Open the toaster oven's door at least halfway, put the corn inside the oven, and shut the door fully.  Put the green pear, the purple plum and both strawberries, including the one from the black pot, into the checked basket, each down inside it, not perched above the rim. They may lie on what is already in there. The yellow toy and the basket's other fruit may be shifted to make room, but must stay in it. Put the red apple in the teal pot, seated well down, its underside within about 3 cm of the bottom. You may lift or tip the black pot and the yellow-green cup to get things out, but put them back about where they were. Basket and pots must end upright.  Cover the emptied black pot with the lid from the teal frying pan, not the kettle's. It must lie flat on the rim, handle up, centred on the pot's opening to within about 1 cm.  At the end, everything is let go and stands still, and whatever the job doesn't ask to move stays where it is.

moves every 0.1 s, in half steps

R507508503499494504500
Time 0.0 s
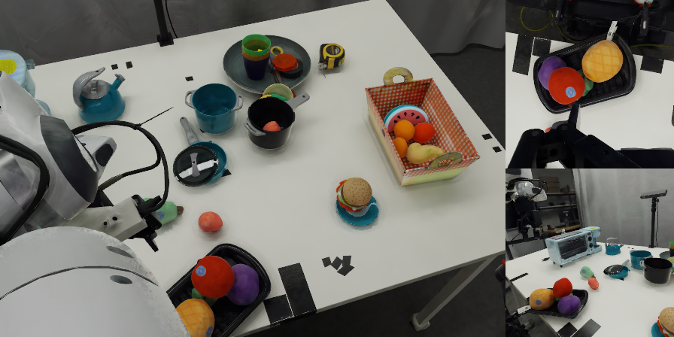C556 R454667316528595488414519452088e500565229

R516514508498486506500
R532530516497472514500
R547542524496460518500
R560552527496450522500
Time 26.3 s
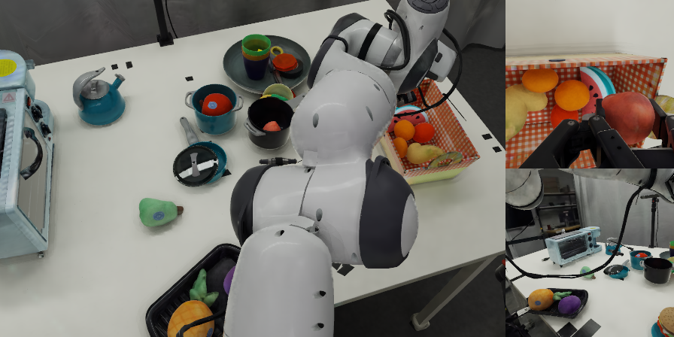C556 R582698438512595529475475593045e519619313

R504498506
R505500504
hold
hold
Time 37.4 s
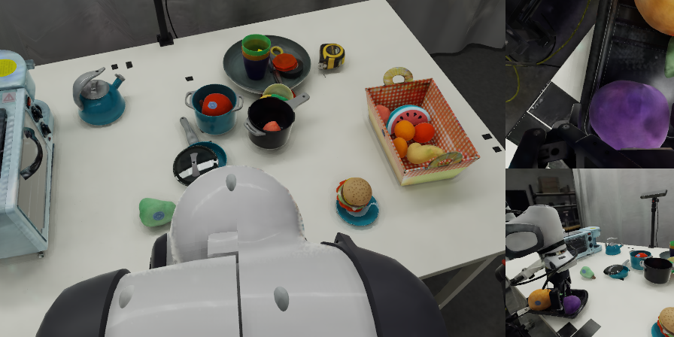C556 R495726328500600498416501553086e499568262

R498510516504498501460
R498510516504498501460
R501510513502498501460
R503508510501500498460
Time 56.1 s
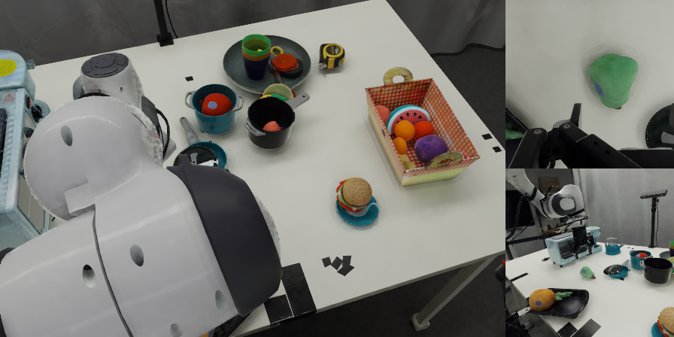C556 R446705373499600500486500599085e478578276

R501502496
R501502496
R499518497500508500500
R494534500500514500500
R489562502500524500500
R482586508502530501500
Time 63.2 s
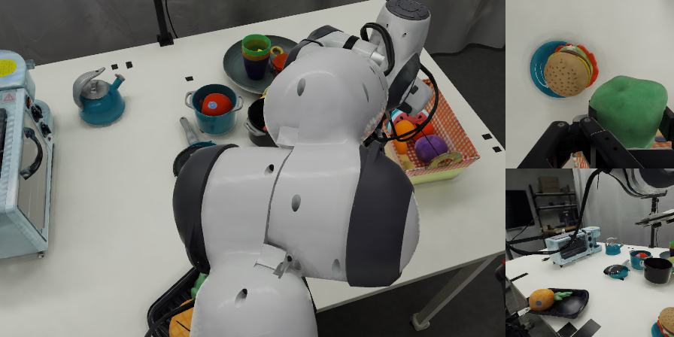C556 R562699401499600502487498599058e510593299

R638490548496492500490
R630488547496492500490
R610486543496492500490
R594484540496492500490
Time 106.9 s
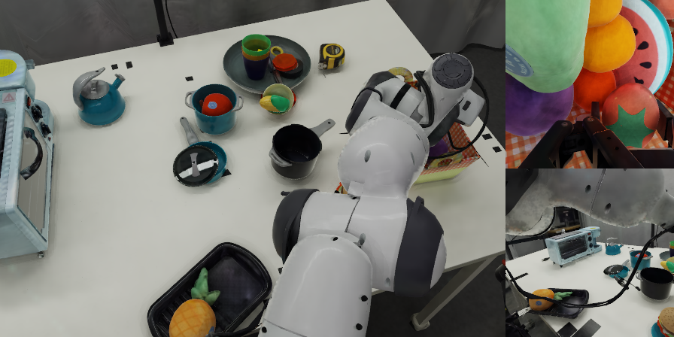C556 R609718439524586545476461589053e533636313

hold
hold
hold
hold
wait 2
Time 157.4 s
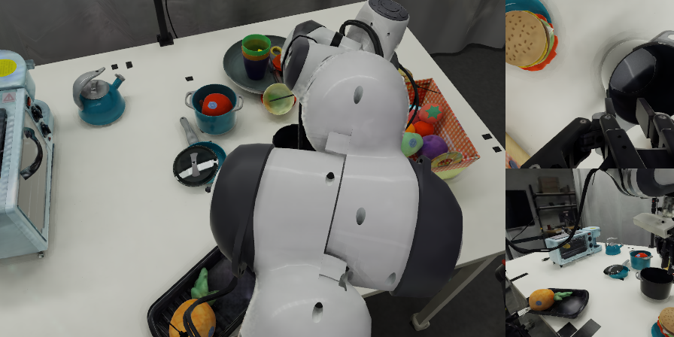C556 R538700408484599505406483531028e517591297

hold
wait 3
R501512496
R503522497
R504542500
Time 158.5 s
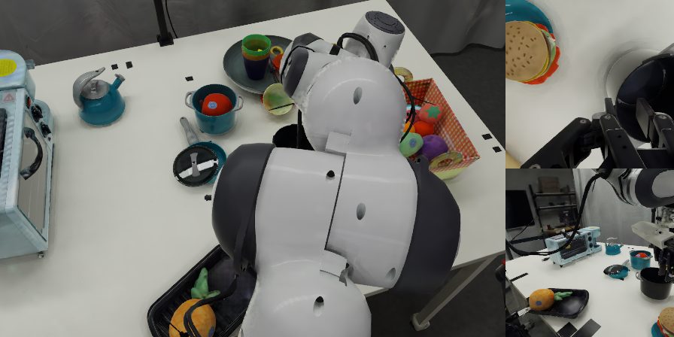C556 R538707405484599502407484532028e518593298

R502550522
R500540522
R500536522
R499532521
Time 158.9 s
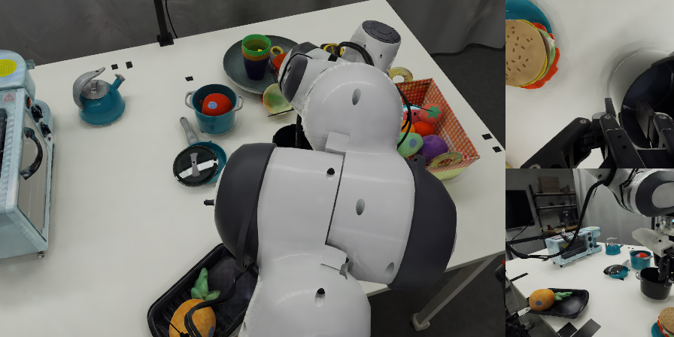C556 R538711405484599502407484532028e518595299

R499532521
R499534521
R499530519
R499530519
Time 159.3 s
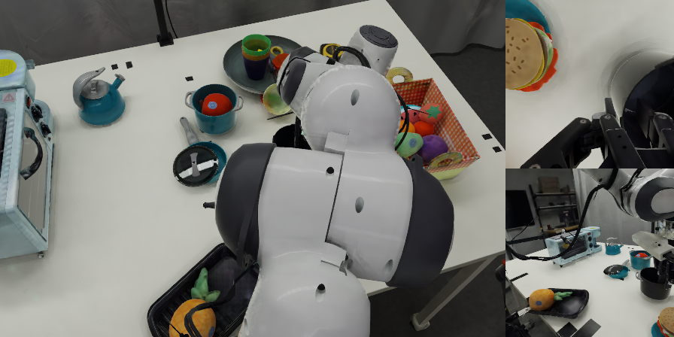C556 R538714405484599502407484532028e518596300

R499530519
R501526520
R501522520
R501518520
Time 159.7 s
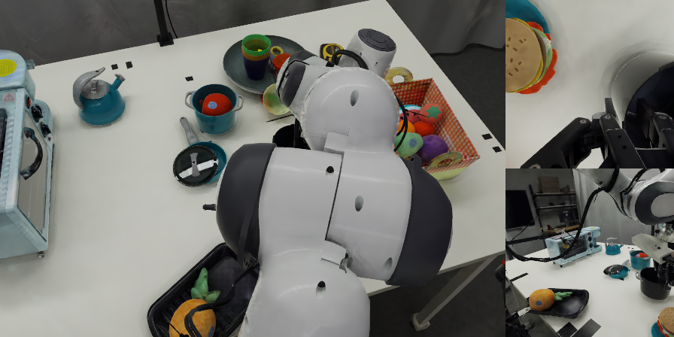C556 R537716405484599502407484532028e518597301

R501514520506500500500
R501514520506500500472
R500514517504500501472
R500510513504500501475
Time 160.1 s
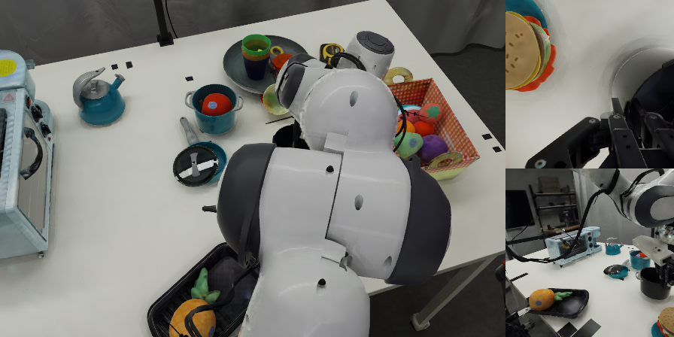C556 R538717407485599503407484532010e518597301

R500504511503500503485
R499500508501500503494
R500500506501500503494
R500500504500500500494
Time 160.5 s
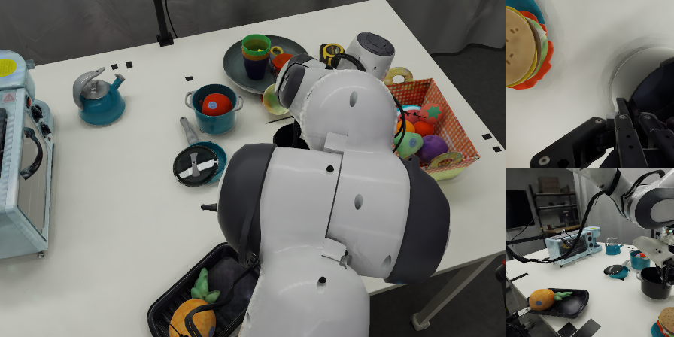C556 R537717408484599505407483532006e518598302

hold
hold
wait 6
R498486499
R497474501
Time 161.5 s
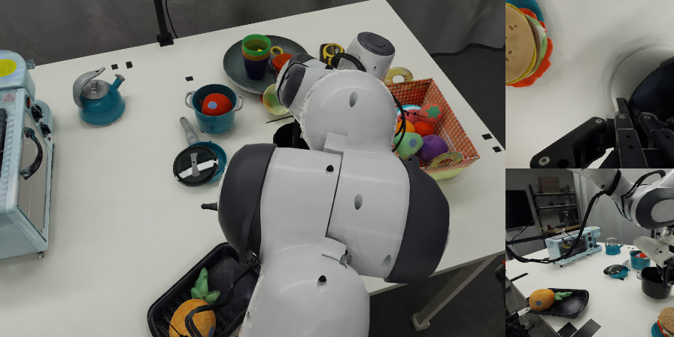C556 R537717408484599505407483532006e518598302

R481466523
R465462542
R450468560
R443480573
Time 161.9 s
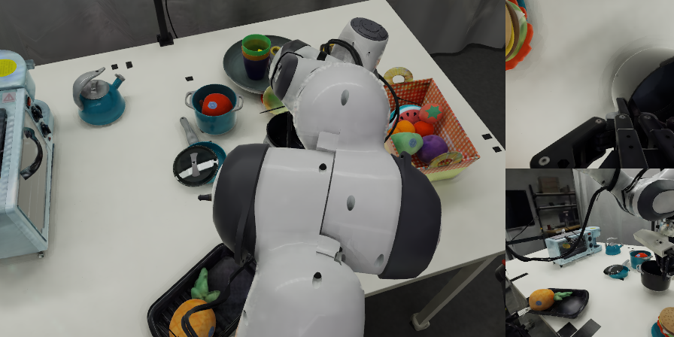C556 R532712414483598505406482530006e517600303

R459494557
R467502554
R477504549496506499495
R484500543497506497495
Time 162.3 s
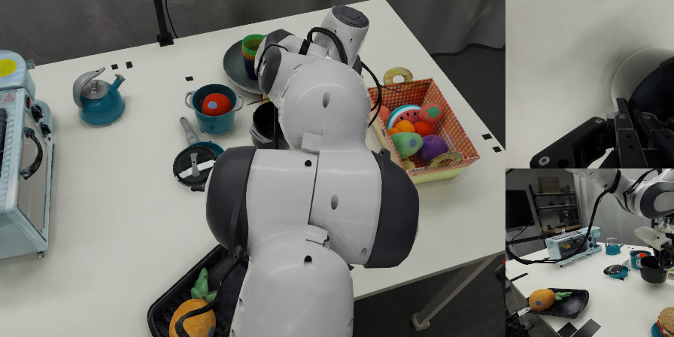C556 R525713422482598505406481530006e514605307

R485500539497504497495
R487502534497504497495
R489502528497504497495
R496506522495506496495
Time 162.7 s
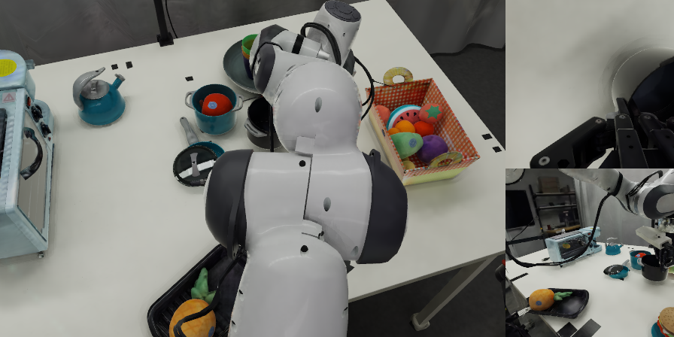C556 R522714427481598506407481530006e514610310

R499510515496506494495
R503512510496504494495
R505510504498504495495
R507510503498504495495
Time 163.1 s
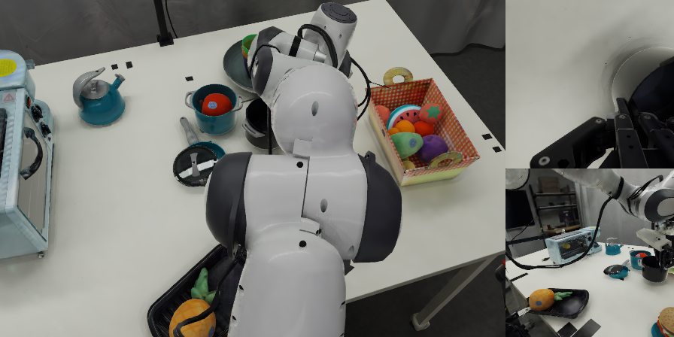C556 R521716428481598505407481530006e513613312

R508510501498504495495
R507504503498504495495
R507500503498504495495
R509498504500504496495
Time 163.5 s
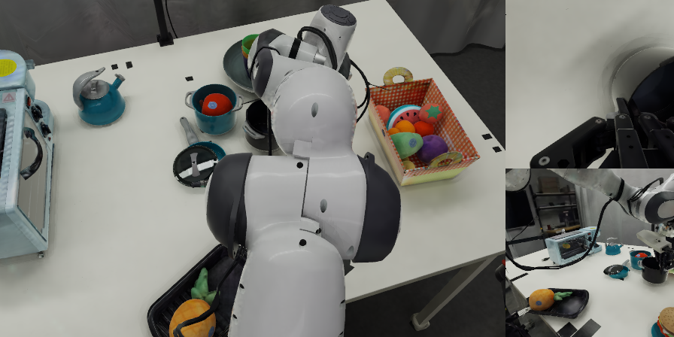C556 R521718428481598505407481530006e514614312

R508498501498504495495
R508496501498504495495
R508496501498504495495
R506498500500504496495
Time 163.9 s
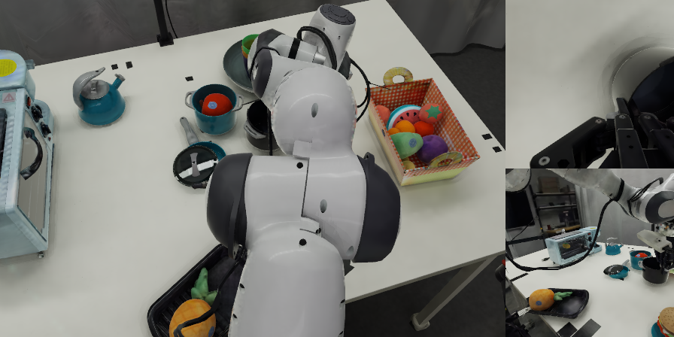C556 R522718428483598505407482531006e514614312

R503498499499504497525
R500498500498502499525
R500498500500500500523
R501498498500500500513
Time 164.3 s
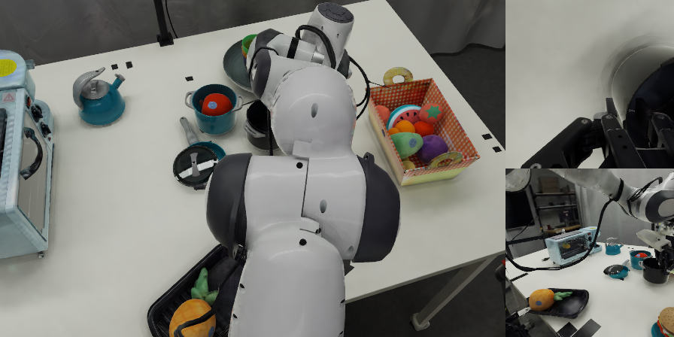C556 R522717428484599505407483532028e513614312

hold
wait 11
R501484498
R501466498
R493432495501498498500
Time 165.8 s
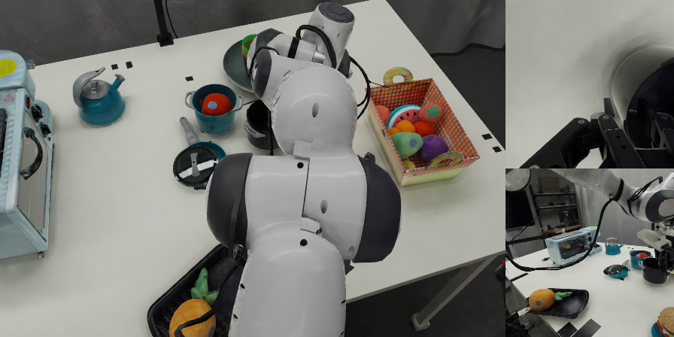C556 R522716428484599505407483532030e513613312

R484402492501496498500
R442410472503486493500
R405430451503478486500
R372466431503470480500
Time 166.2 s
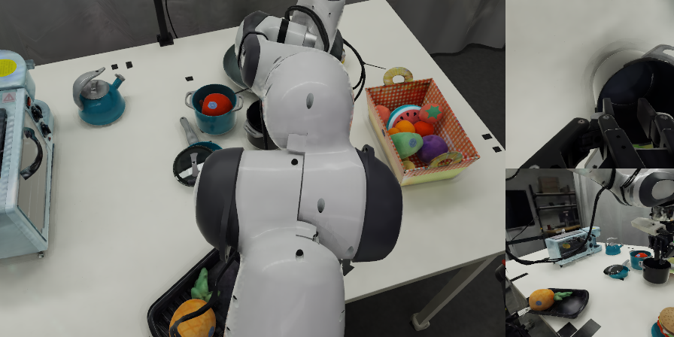C556 R515705426487599505404486525030e510605308

R354488422504466478500
R353500419507464477500
R362502418507466477500
R372500420507466477500
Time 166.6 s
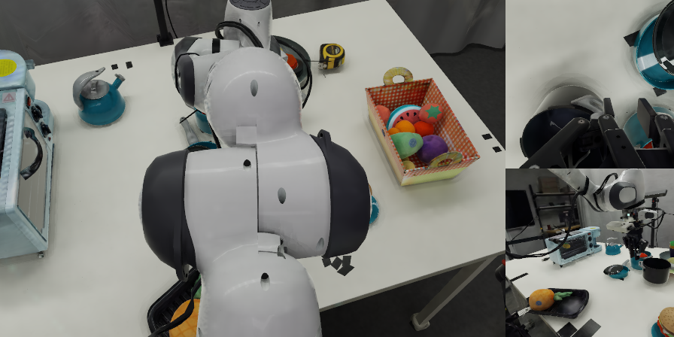C556 R491706416497600504400497505030e499596302

R380496423507468477500
R393494432508470479500
R403492440506474483500
R421492453506478485500
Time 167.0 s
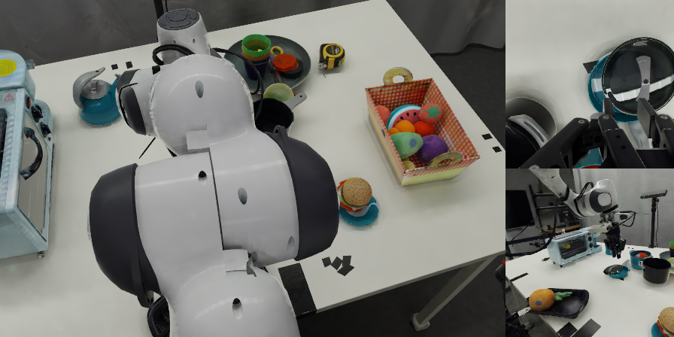C556 R472707406507600504401507488030e491591297

R435492463507482488500
R454492474505488491500
R466492483507492494500
R484490492506496496500
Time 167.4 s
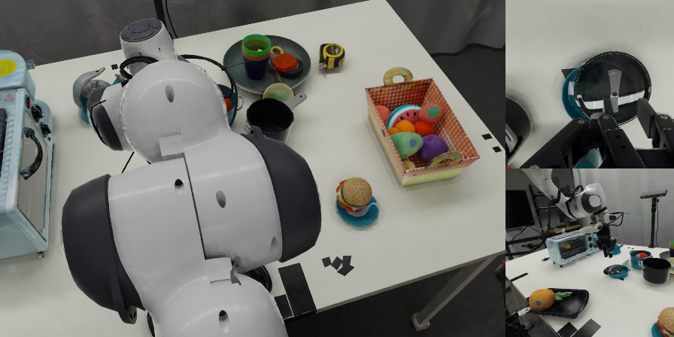C556 R463707401511599505403512480030e487589295

R496490499505498498500
R503490503
R504490506
R504490506
R504490506
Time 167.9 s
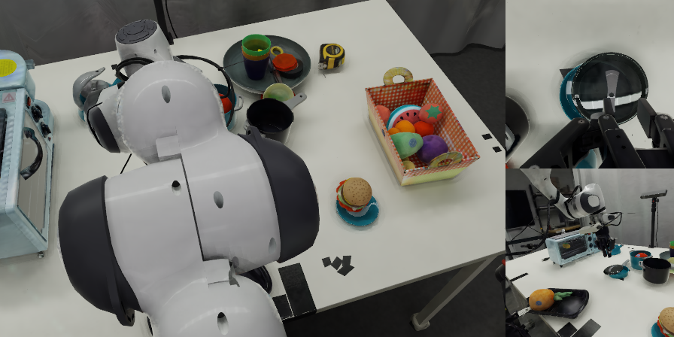C556 R462706401512599506403513479030e487589294

R505492504
R504494501
hold
hold
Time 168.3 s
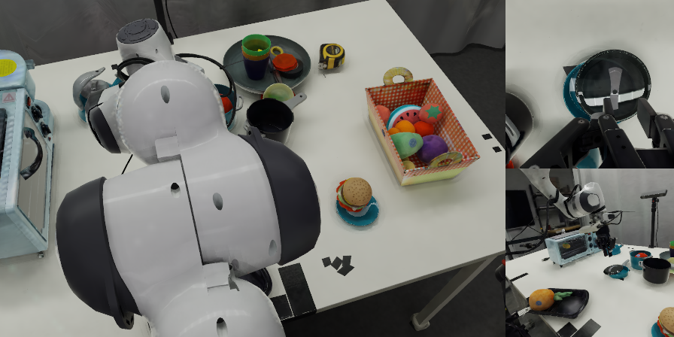C556 R463705401512599507403513480030e487588293

hold
hold
hold
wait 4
R500514506502504501500
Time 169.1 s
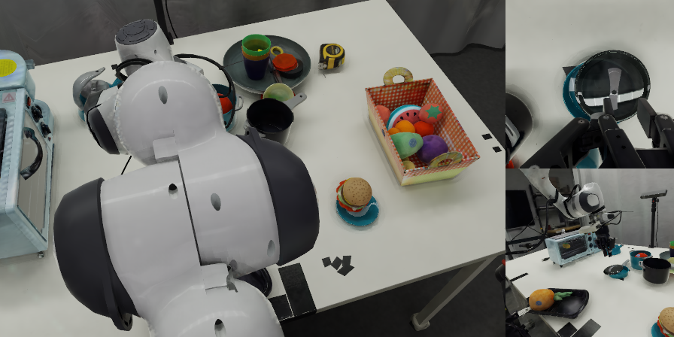C556 R463705401512599508403513480030e487588293

R500528511504506501500
R503546514504508501500
R504562517504508501500
R504570518504506501500
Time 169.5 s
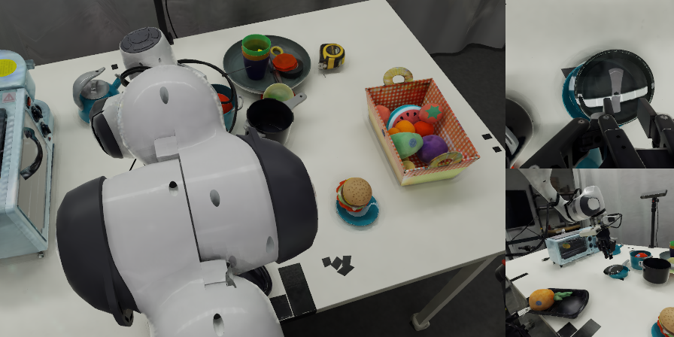C556 R464710402511599509402513484030e487589294

R504568518
R503554516
R501544513
R501536513
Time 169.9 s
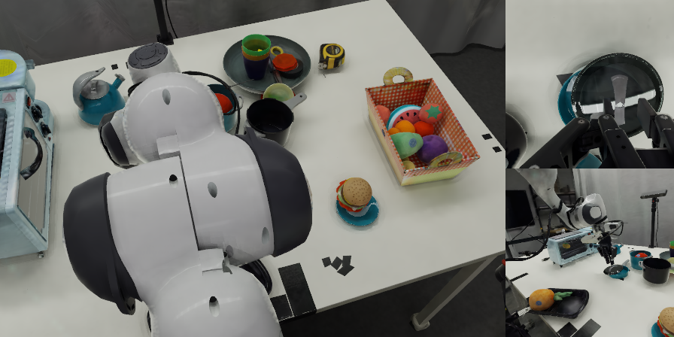C556 R464717403511599510402512485030e486592297

R501530515
R501530515
R501528515
R501528515
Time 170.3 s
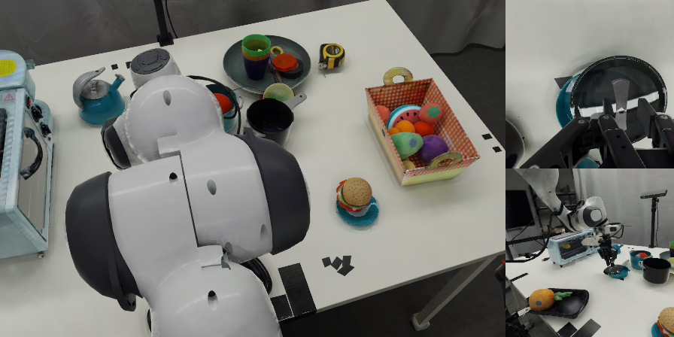C556 R465720403511599510402512485030e486594298

R500528517
R500526517
R500522517
R500516517
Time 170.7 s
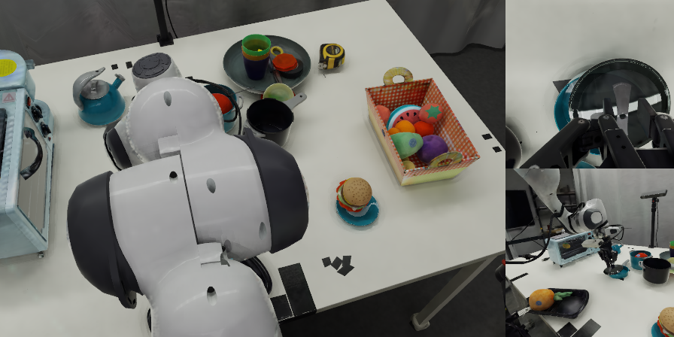C556 R465722403511599510402512485030e486595299

R500512517
R500510517
R498510516
R500510513
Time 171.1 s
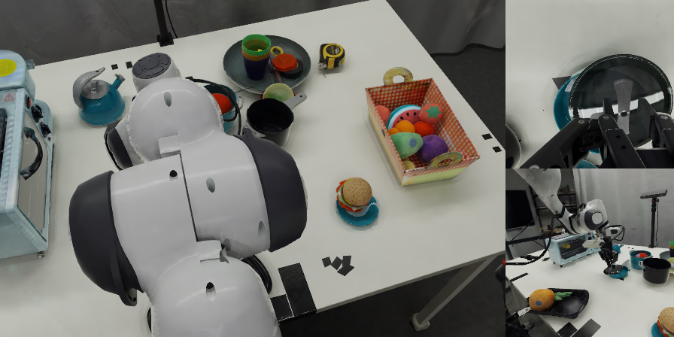C556 R465723404511599510402512485030e485596300

R500506506498500499470
R501502503498500499470
R501498498498500499473
R502502494498500499484
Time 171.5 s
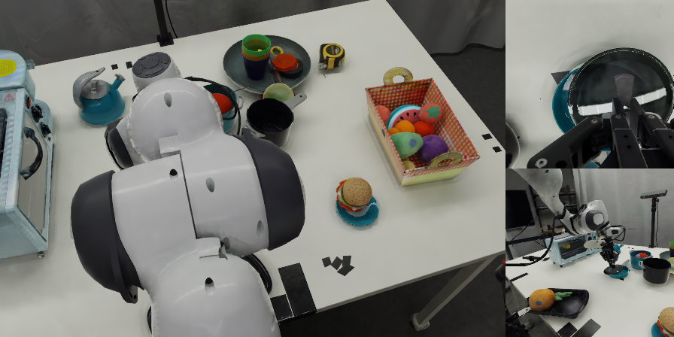C556 R465724406511599511402512485012e485597301

R503502493498500499488
R503502493498500499488
R503502493498500499488
R503502493
R503502493
R503502493
R501502492
R501502492
R501502492
R501502492
R501502492
R501502492
R501502492
R500502494
R500502494
R500484494
R500468494
R502428494
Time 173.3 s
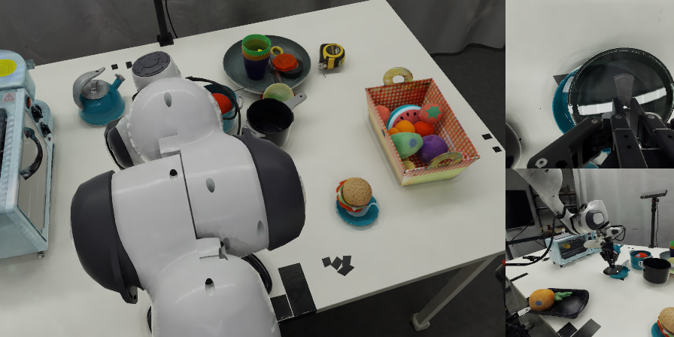C556 R465723405512599509402513485012e485596300

R500390500500498500490
R512364513499480502490
R523352524497462503490
R536378530494444504490
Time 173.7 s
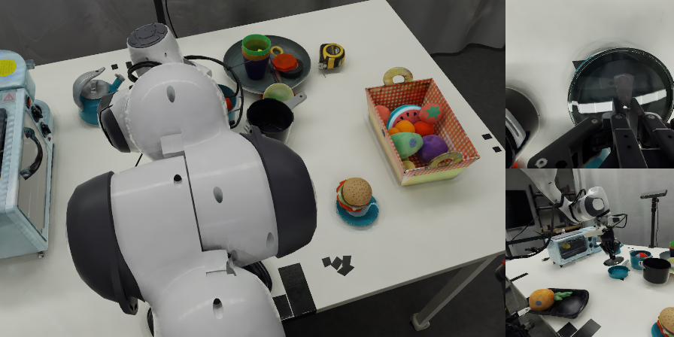C556 R468708406513599508404515477012e488591297

R543410538492434505490
R545444540491430507490
R541466543490428509490
R536478548490428509490
